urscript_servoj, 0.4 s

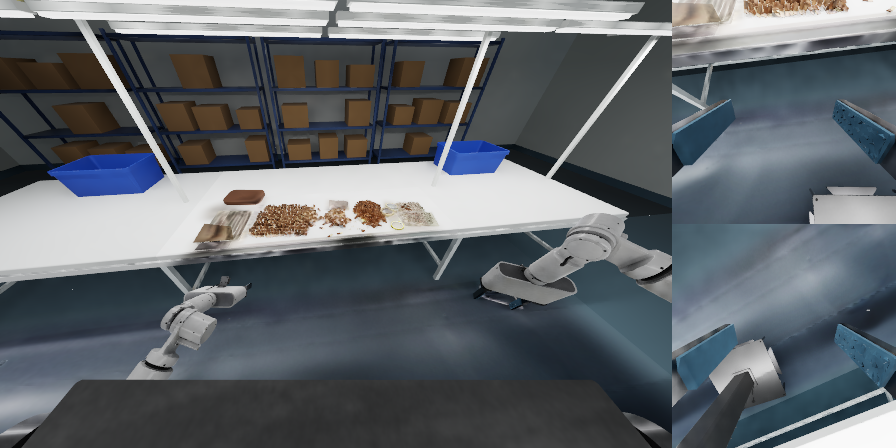R joints -33 21 36 -110 72 92 56, 381 -522 247, 18 -6 -98, -35 -94 -1, 94. L joints -82 -87 109 -115 17 63 -21, 509 417 129, 73 2 -69, 0 -100 -3, 94. Torso joints 297. Base. Camera 59 1 830, 78 0 -63, 0 -100 0
servoj([-0.5784, 0.3685, 0.6266, -1.9190, 1.2484, 1.5988, 0.9827]) # right
rq_move(0) # right
servoj([-1.4306, -1.5192, 1.9099, -2.0009, 0.3011, 1.0915, -0.3669]) # left
rq_move(0) # left
set_torso([0.297])
set_base([0.000, 0.000, 0.0000])

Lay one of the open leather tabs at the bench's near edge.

servoj([-1.4306, -1.5192, 1.9110, -2.0009, 0.3011, 1.0915, -0.3681]) # left
set_base([0.018, 0.008, 0.0115])
